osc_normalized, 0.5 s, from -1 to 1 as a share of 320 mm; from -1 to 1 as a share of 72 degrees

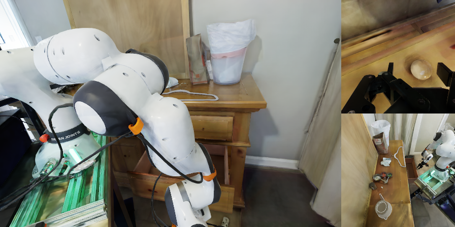R 325 -107 -389, 7 75 -66, -74 48 47, 75. Camera 208 -583 347, 24 85 -46, 94 -32 -11

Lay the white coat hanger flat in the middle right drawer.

[0.091, 0.023, 0.372, -0.127, 0.135, -0.110, -0.71]
